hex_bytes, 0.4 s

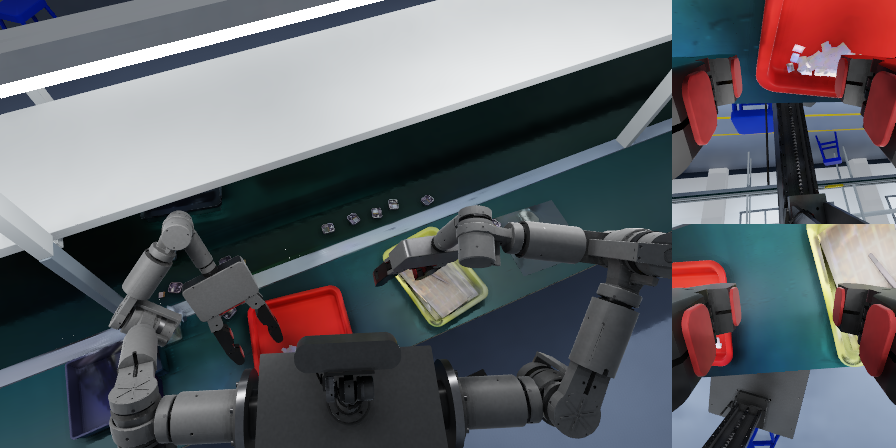R 164 1100 509, -21 96 16, 96 17 22, 106. L -255 1216 338, 35 82 -46, 89 -13 44, 106. Camera 1293, -2 85 53, 100 2 0

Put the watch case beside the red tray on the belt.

8008008008008008000008C788B6874C9679665000
